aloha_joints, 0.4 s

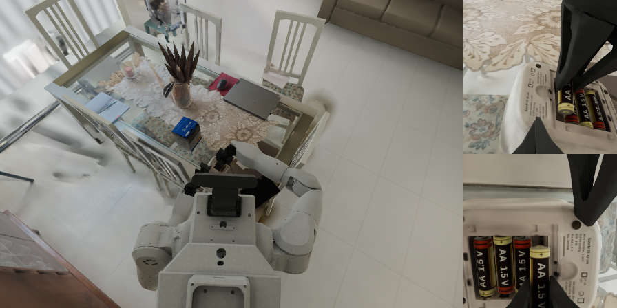R joints -51 -28 77 84 25 12 61, 556 58 75, 0 40 -92, 44 82 35, 14. L joints -17 14 -11 -106 5 17 13, 516 113 79, 84 -43 -34, -46 -89 0, 0. Camera -101 -11 1387, 48 0 -88, 3 -100 2
[-0.292, 0.239, -0.193, -1.855, 0.081, 0.291, 0.233, 0.00, -0.889, -0.483, 1.348, 1.461, 0.439, 0.208, 1.058, 0.15]

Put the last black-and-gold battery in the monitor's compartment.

[-0.291, 0.237, -0.197, -1.849, 0.076, 0.321, 0.225, 0.00, -0.885, -0.479, 1.351, 1.469, 0.445, 0.189, 1.059, 0.08]
